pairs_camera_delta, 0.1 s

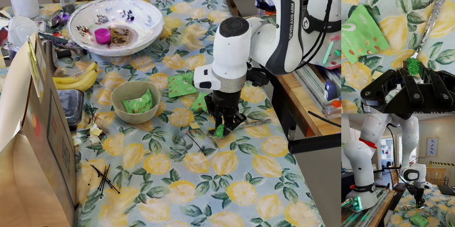R 147 42 1351, 0 72 70, 66 52 -53, 27. Camera 998, 0 -72 -70

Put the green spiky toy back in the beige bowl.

position x=+0 y=-1 z=-1 rotation rx=+0.0 ry=+0.0 rz=+0.1 grip=-27
